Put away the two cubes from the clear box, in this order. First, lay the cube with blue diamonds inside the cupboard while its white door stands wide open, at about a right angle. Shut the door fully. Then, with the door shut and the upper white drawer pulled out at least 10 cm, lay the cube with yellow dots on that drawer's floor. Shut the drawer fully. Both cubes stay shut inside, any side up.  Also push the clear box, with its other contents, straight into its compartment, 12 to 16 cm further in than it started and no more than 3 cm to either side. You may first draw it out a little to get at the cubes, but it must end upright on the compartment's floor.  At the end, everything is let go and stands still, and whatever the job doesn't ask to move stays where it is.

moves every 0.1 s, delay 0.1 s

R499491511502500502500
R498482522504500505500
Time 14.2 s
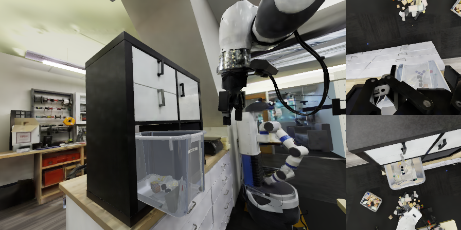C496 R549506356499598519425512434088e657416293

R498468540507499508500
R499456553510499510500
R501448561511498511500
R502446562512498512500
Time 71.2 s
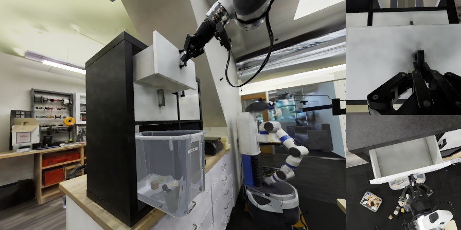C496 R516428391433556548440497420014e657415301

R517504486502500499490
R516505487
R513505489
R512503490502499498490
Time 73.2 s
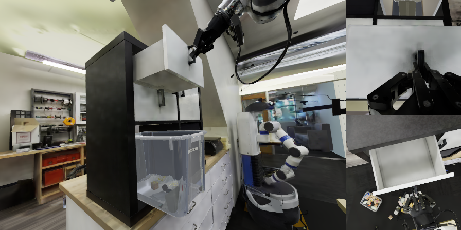C496 R525428385433557548442500418014e667417296

R498499501
R498499501
R498499501
R498499501
R498499501500500501521
R498499501500500501521
R498499501500500501521
R499500502500501500514
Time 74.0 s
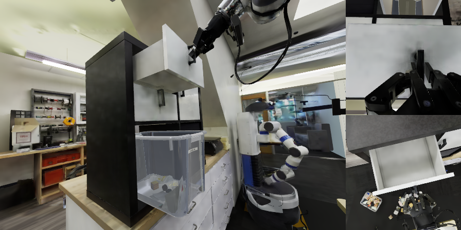C496 R525428385432556548443501418026e667417296

R500500503499501500505
R500500503
R500500503
R499500502
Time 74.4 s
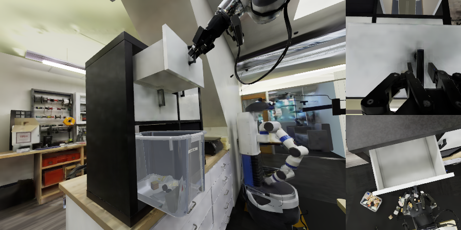C496 R525428385432556548443501418035e667417296

hold
hold
hold
hold
R512500492500502501500
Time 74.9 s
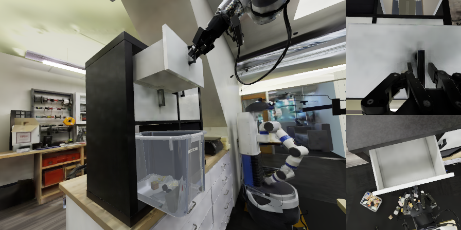C496 R525428385433556548443501418035e667417296

R524500484
R527501482
R536509477499505502500
R542519474497507504500
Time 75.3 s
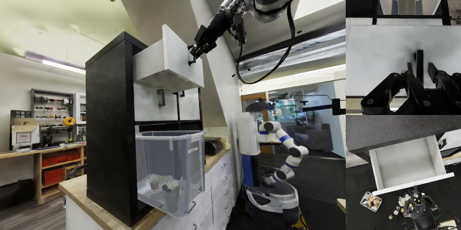C496 R528427383432555548442499419035e670418294

R536519478497506503500
R528530483495507504523
R519539488493508506523
R513542492492508506521
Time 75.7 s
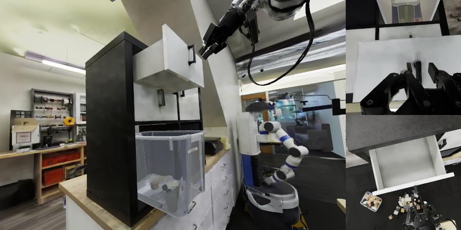C496 R535432379433556549438493422041e676421289

R504547495490504506513
R497547497489500505500
R492547499487497506500
R491534499490497505500
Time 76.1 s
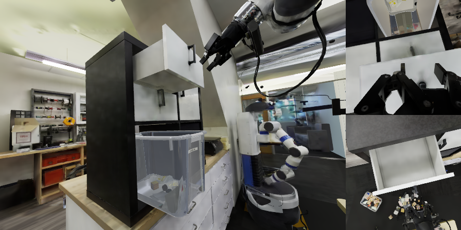C496 R535445378433558546435483426059e677421289

R486534503490496504500
R483534507489496503500
R479538510487496504500
R481533510490497503500
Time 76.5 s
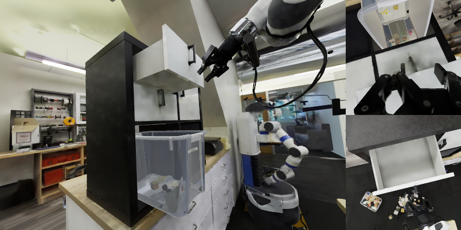C496 R532456380430561537436471429059e675419295

R480533513491499503500
R480532516491502503500
R478534520490503503500
R481527518492503502500
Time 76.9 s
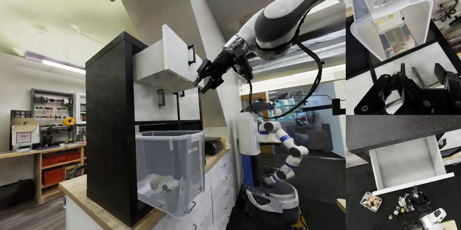C496 R526468384429564530436459435059e668417304

R481528521493505502500
R480529523493507502500
R481529523493508503500
R479531526492509503500
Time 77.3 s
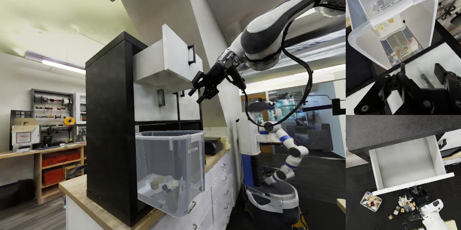C496 R523476390430565529433454442059e661416309

R478532528492511503500
R479527525493510502500
R478527527493511503500
R476527528493512503500
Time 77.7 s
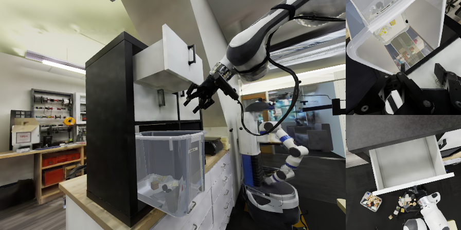C496 R517487397432567530428446456059e648416314

R477525527494511503500
R476528528493513504500
R475530530491514504500
R479524526493512504500
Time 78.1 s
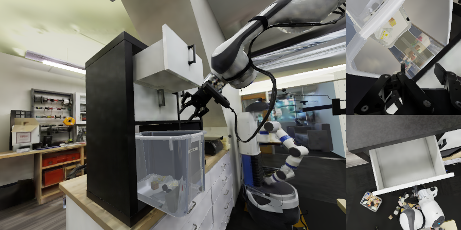C496 R511496404433567532426439473059e635418315

R481523524493513504500
R482522522492515504500
R482521521491517505500
R482521521491519505500
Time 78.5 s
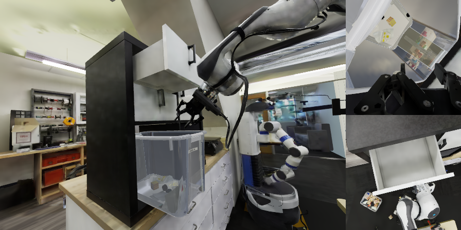C496 R507502409435568534425435487059e624421316

R482521520491519505500
R481521519492519505500
R481521516491518505500
R481521513491517505500
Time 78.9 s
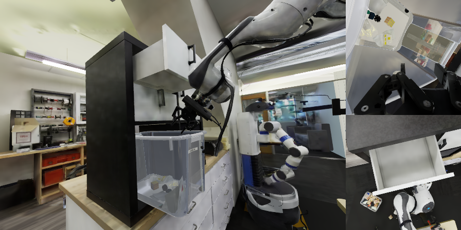C496 R501510413439570538427432508059e613425316

R482521509490516505500
R483521507489515505500
R485521504488513505500
R487520502487512505500
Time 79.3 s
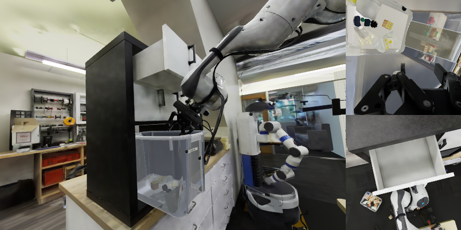C496 R497516415442571540432431523059e606430316

R489519501486511505500
R490518500486510505500
R490517499486509504500
R489517498486508504500
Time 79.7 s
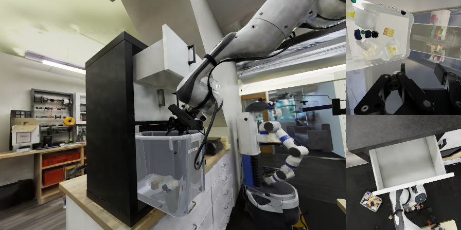C496 R494522414443574537437432539059e601433316

R489516500487507504500
R488514501488505504500
R487514503489504503500
R484514503489503503500
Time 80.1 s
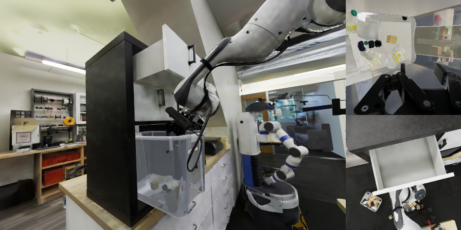C496 R491527414443576531441436550059e597436317

R482515504490502502500
R481516504491501502500
R480517506492501501500
R479518507492500500500
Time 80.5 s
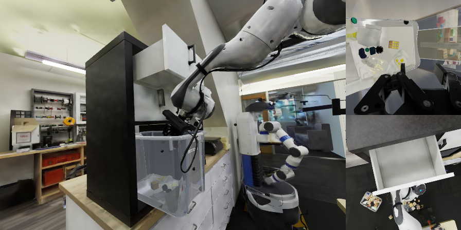C496 R487533414443579525442441556059e593441319

R478523505491500498500
R477527502489499497500
R483533495487498495500
R489537490485497494500
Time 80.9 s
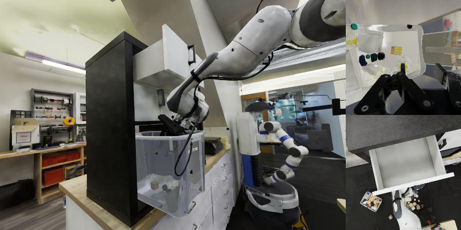C496 R482539414445582518440447560059e589446322

R496536487485497494500
R500534485484498494500
R501529488485499495500
R501524490486499495500
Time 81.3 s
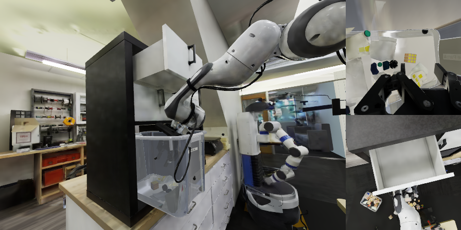C496 R481550410450587504435460564059e586452326

R496519494486500496500
R492516497486502497500
R485510503486504499500
R480506508486506501500
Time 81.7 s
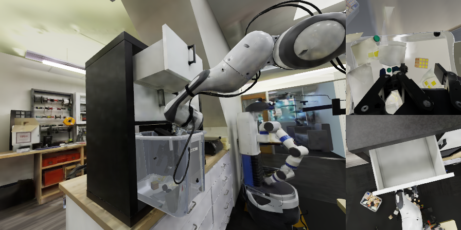C496 R481557407453588492433471569059e585456330

R477505513488507503500
R476504515491507505500
R477507516494506505500
R477509515495506505500
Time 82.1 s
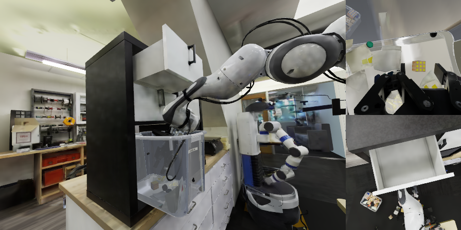C496 R476559411451586487438476575059e583463336

R478511515497505505500
R478513516498505505500
R483509513499504504500
R486511512501504503500
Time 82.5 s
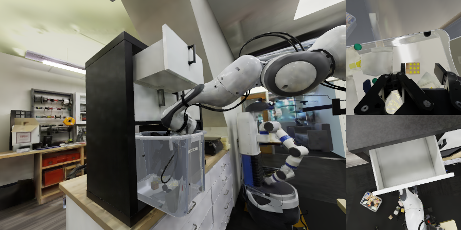C496 R472562414449585487441476577059e582470340

R488511510502503502500
R489510508502503501500
R492509505501502501500
R496508503501501500500
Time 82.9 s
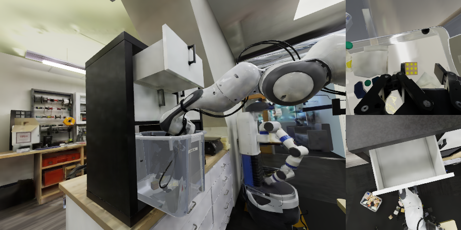C496 R469567416448585490442474577059e581475341

R499507502501500500500
R500506502502500499500
R501506501
R501506501502499499500
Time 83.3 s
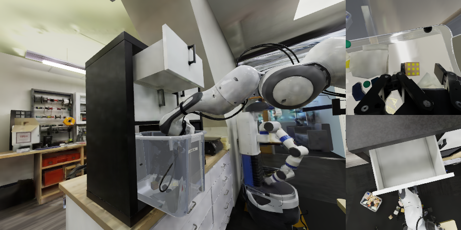C496 R470569416449586490441474577059e581477341

R501504500
R500502501
hold
hold
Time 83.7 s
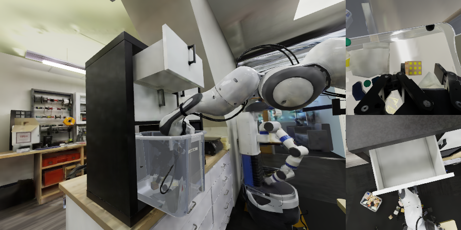C496 R470571416450586490441474577059e580477341

hold
hold
hold
hold
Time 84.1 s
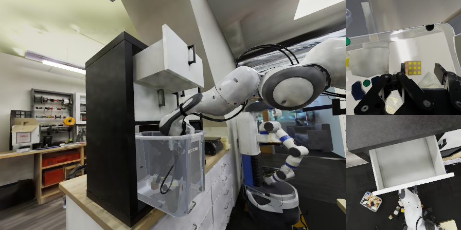C496 R470570416450586491441474576059e580477341

hold
hold
hold
hold
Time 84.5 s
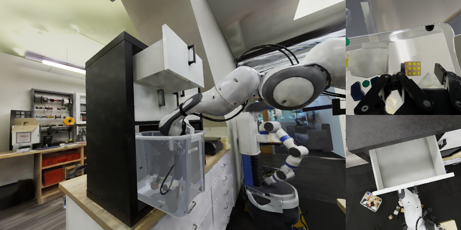C496 R470570416450586491441473576059e580477341

R498503503501502499500
R495507506502503498500
R495512505502504497500
R496516504501504496500
R499518501501503496500
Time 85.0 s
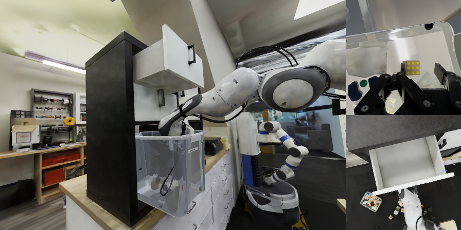C496 R469572417451587493441473576059e580479341

R501516500500503496500
R502513499500502497500
R501508500500502497500
R501507499500502498500
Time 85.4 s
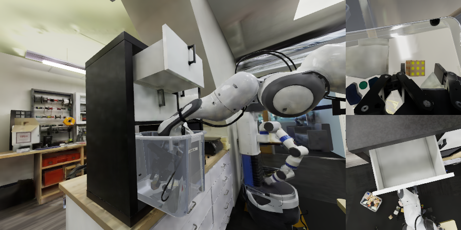C496 R470576417453588493440474576059e580482342

R501508498
R502509498499502498500
R502509497
R501506498
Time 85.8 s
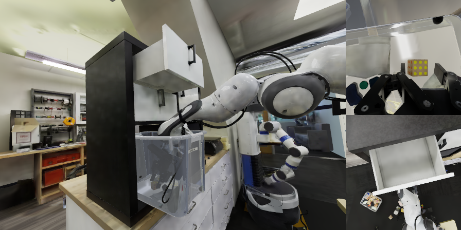C496 R470578417454588493440474576059e579482342

R500504498
R500502498
R500501498
R500501498499502499460
